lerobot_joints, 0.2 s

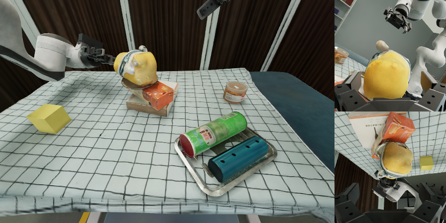R joints 18 -13 -11 -141 64 131 26, 491 -64 319, 22 74 -64, -96 29 0, 85. L joints 29 73 -14 -56 -56 55 50, 593 240 183, -39 -91 15, -73 40 55, 85. Camera 86 -2 340, 77 6 -64, 7 -100 -2
{"right_j1.pos": 18.0, "right_j2.pos": -12.8, "right_j3.pos": -10.6, "right_j4.pos": -140.8, "right_j5.pos": 63.6, "right_j6.pos": 131.3, "right_j7.pos": 25.6, "right_grip.pos": 100, "left_j1.pos": 29.4, "left_j2.pos": 72.8, "left_j3.pos": -14.2, "left_j4.pos": -55.8, "left_j5.pos": -56.0, "left_j6.pos": 55.0, "left_j7.pos": 50.4, "left_grip.pos": 100}

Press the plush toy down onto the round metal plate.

{"right_j1.pos": 18.0, "right_j2.pos": -12.8, "right_j3.pos": -10.6, "right_j4.pos": -140.8, "right_j5.pos": 63.5, "right_j6.pos": 131.3, "right_j7.pos": 25.6, "right_grip.pos": 100, "left_j1.pos": 31.5, "left_j2.pos": 75.0, "left_j3.pos": -15.0, "left_j4.pos": -50.0, "left_j5.pos": -58.2, "left_j6.pos": 54.0, "left_j7.pos": 46.6, "left_grip.pos": 100}
